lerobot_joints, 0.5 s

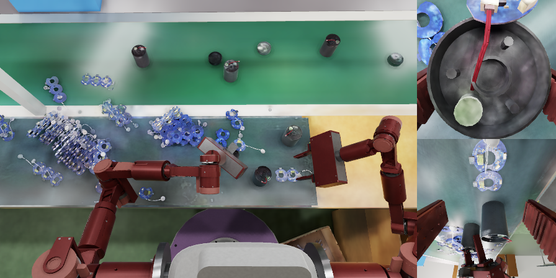R joints 129 -53 -102 -112 85 115 139, 335 -240 99, 0 52 -86, -100 -1 0, 70. L joints 34 89 -15 -108 -42 99 -52, 386 -4 57, 28 -24 -93, -64 -77 0, 61. Camera 76 56 1126, 33 1 -94, 0 -100 -2
{"right_j1.pos": 129.2, "right_j2.pos": -53.3, "right_j3.pos": -102.1, "right_j4.pos": -111.7, "right_j5.pos": 85.4, "right_j6.pos": 114.9, "right_j7.pos": 139.1, "right_grip.pos": 76, "left_j1.pos": 33.7, "left_j2.pos": 89.3, "left_j3.pos": -15.4, "left_j4.pos": -108.0, "left_j5.pos": -41.7, "left_j6.pos": 99.4, "left_j7.pos": -51.7, "left_grip.pos": 67}

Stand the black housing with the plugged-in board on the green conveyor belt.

{"right_j1.pos": 129.2, "right_j2.pos": -53.3, "right_j3.pos": -102.1, "right_j4.pos": -111.7, "right_j5.pos": 85.4, "right_j6.pos": 114.9, "right_j7.pos": 139.1, "right_grip.pos": 74, "left_j1.pos": 32.7, "left_j2.pos": 89.8, "left_j3.pos": -16.4, "left_j4.pos": -108.2, "left_j5.pos": -42.8, "left_j6.pos": 100.5, "left_j7.pos": -51.7, "left_grip.pos": 50}
